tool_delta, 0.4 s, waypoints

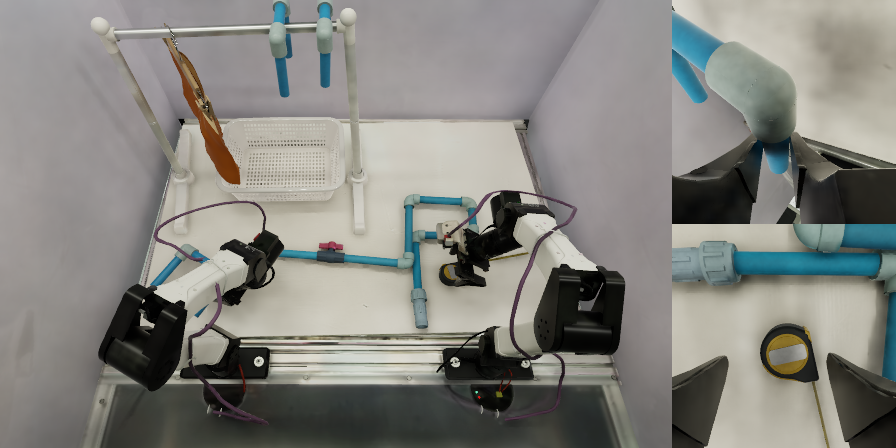R 294 885 379, -61 79 -1, 3 3 100, 82. L -297 900 318, -57 79 23, 68 61 -41, 21. Camera 967, 0 87 49, 100 0 0

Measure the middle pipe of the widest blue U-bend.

R507499490464482572500 L508496513509503497479
